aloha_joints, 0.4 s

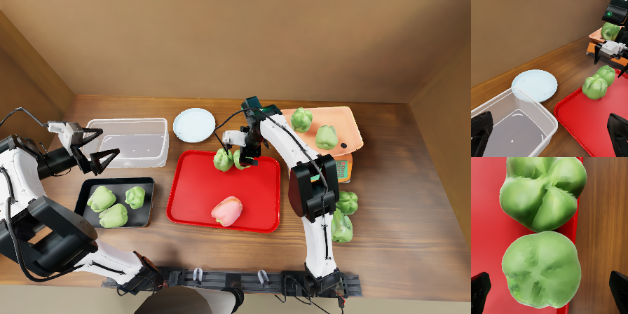R joints 23 129 112 -64 -13 -67, 422 -28 98, 5 28 -96, 100 -1 5, 94. L joints 48 101 90 -82 73 93, 338 369 289, 68 -67 -29, -70 -72 3, 93. Camera -4 -12 845, 48 2 -88, 3 -100 0
[0.831, 1.769, 1.576, -1.431, 1.269, 1.624, 0.97, 0.397, 2.247, 1.957, -1.113, -0.226, -1.161, 0.98]

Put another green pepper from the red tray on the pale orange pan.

[0.831, 1.769, 1.576, -1.431, 1.269, 1.624, 0.98, 0.410, 2.343, 1.910, -1.046, -0.221, -1.197, 0.99]
